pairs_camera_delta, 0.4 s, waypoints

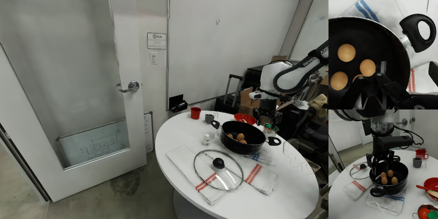R 568 97 745, 11 95 29, 43 22 -88, 62. Camera 602, 2 -88 -47

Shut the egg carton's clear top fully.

position x=+124 y=+24 z=-9 rotation rx=-6.0 ry=+1.0 rz=-0.3 grip=-1
